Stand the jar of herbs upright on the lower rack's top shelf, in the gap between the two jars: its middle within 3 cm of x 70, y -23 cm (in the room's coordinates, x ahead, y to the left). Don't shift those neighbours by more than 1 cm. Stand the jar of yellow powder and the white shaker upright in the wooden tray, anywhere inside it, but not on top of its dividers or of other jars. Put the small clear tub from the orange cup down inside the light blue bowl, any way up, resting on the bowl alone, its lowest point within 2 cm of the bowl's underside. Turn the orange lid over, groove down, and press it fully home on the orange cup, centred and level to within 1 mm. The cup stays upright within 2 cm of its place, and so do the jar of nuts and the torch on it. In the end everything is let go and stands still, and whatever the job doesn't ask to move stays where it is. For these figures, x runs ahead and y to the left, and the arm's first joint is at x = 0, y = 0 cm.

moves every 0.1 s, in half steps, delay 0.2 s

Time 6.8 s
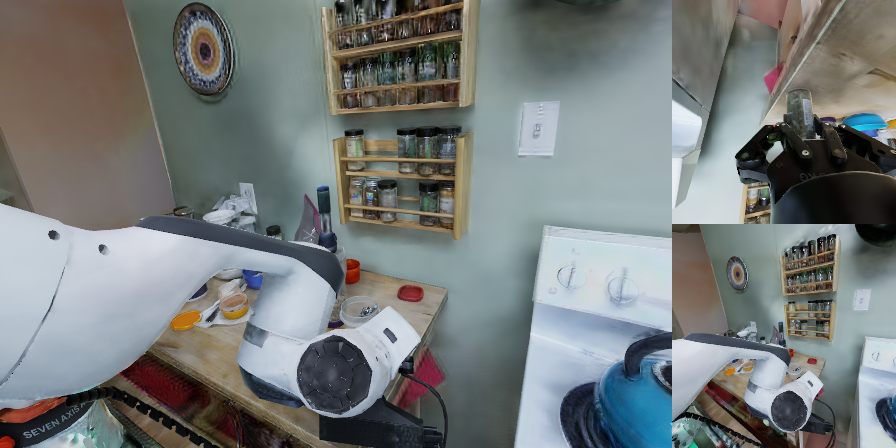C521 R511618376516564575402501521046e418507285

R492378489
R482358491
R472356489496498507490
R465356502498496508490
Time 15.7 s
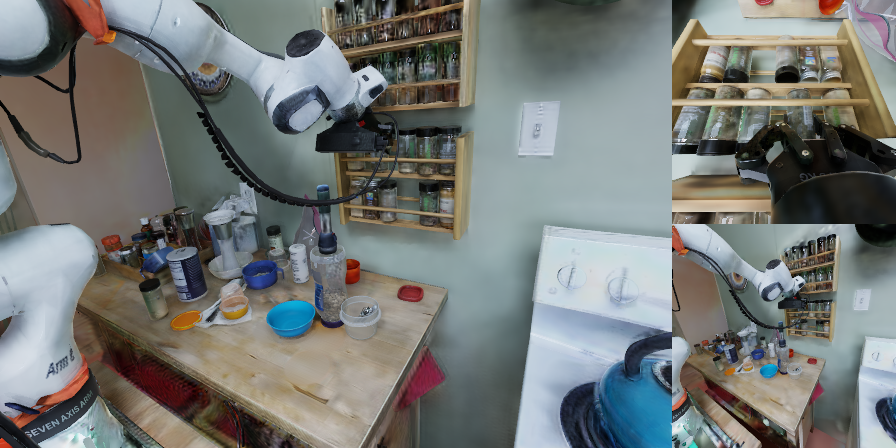C521 R525534465540564565415500553046e411472354

R498500499500502500514
R498502499499500502508
R488496484
R478490473499496502500
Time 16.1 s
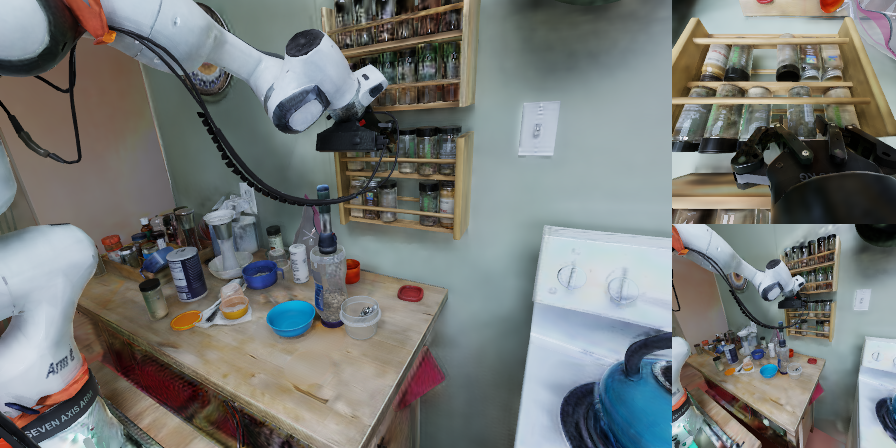C521 R526534465541564565415500553060e411471353

R474490463
R473498458495492502500
R472508460493492501500
R471514464492492502500
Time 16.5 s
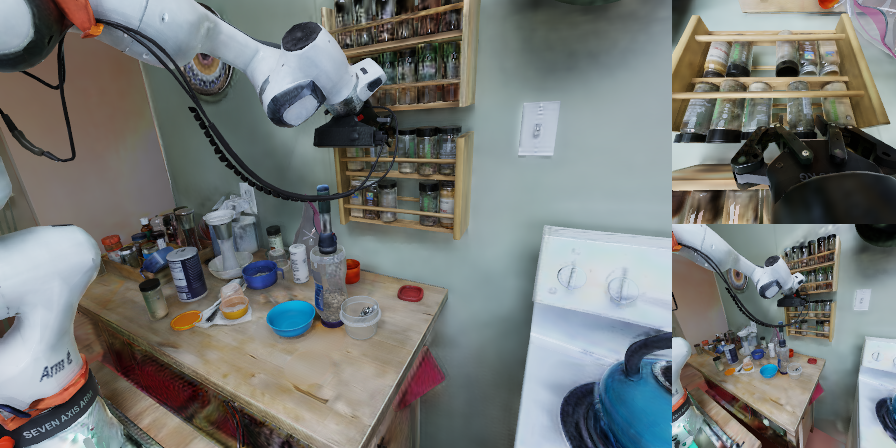C521 R525530463541562567415499553060e409470353

R469518461492492502500
R467520460492492502500
R455514440494490503500
R442502426497488505500
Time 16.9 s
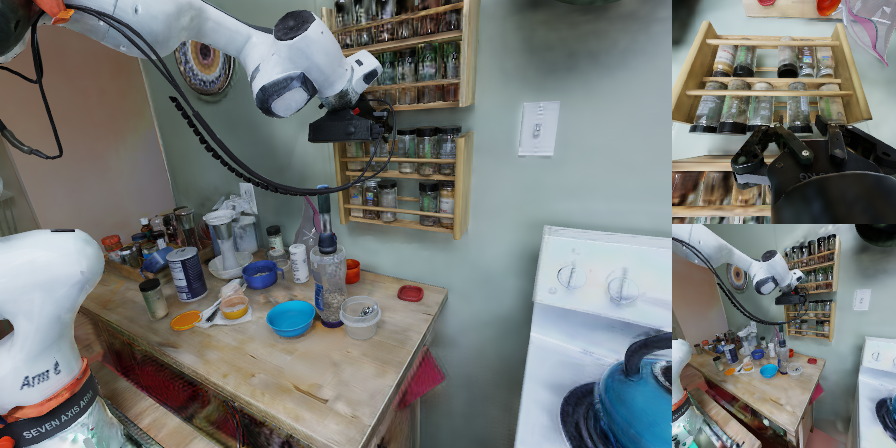C521 R522527458541562567414501551060e402468351

R419492409501488507515
R399484400502488510515
R370490417495492513513
R348500437489496517500
